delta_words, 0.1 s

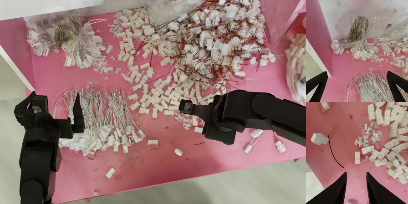R 139 1003 279, -21 98 4, 25 1 97, 33. L -223 935 333, 5 34 94, 100 0 -5, 99. Camera 1053, 0 95 33, 100 0 0

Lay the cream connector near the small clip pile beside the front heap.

R left 4 down 7 tipaway 0 close 1 L right 1 down 2 near 1
